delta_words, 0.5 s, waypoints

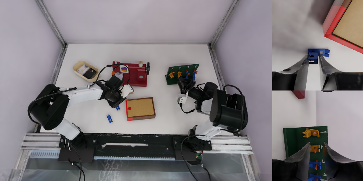R 247 757 474, -77 14 62, 1 -97 24, 24. L -133 846 372, 29 94 19, 50 2 -86, 19. Camera 874, -1 88 48, 100 1 0

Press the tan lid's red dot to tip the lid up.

R away 1 tipaway 0 close 1 L up 12 tipaway 0 open 15
